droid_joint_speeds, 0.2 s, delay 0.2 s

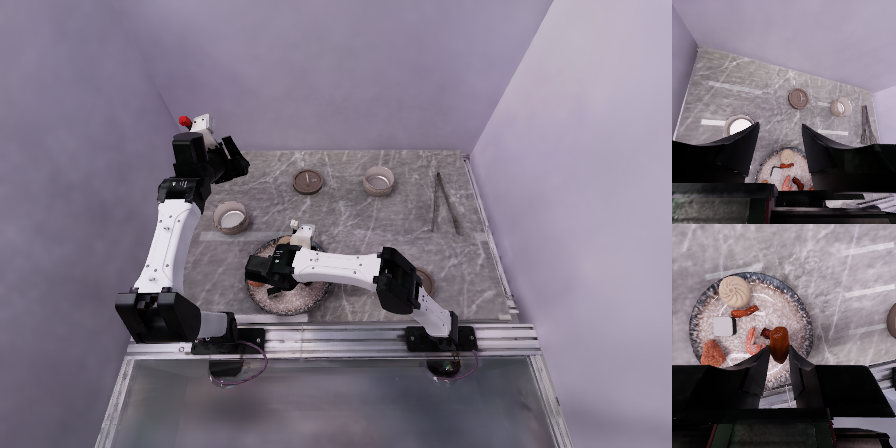R joints 77 127 113 -77 43 87, 185 91 109, 66 -18 -73, -20 -98 6, 30. L joints 1 77 79 -30 6 -17, 402 278 306, 88 -11 -46, 5 -95 31, 67. Camera -177 20 954, 52 -2 -86, -1 -100 2

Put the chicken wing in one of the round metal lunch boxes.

[-0.31, -0.34, -0.50, 0.68, -0.15, -0.72, 0.74, -0.11, -0.13, -0.18, -0.14, -0.02, 0.12, 0.24]
